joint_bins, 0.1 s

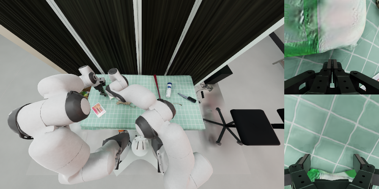R joints 31 57 14 -71 -10 126 65, 560 246 22, -5 4 -100, -90 -43 3, 67. L joints 12 34 8 -108 -11 116 47, 494 406 32, -37 -23 -90, -82 -38 43, 1. Camera 216 -4 860, 35 1 -94, 6 -100 1

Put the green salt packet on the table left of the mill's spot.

128 128 128 128 128 128 128 202 128 128 128 128 128 128 128 1
